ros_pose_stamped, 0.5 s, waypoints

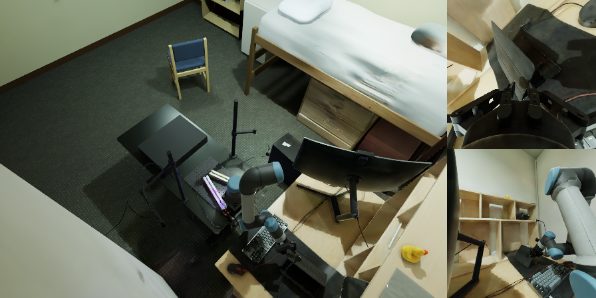R 544 -68 108, 68 5 -73, -45 -76 -47, 29. Camera 489 -639 1871, -38 40 -83, 73 69 0
pose: {position: {x: 0.5436, y: -0.0677, z: 0.1079}, orientation: {x: -0.877, y: 0.315, z: -0.333, w: 0.147}}
gripper: {position: 0.0294}

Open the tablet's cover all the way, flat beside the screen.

pose: {position: {x: 0.5378, y: -0.0315, z: 0.1141}, orientation: {x: -0.918, y: 0.150, z: -0.356, w: 0.088}}
gripper: {position: 0.0293}
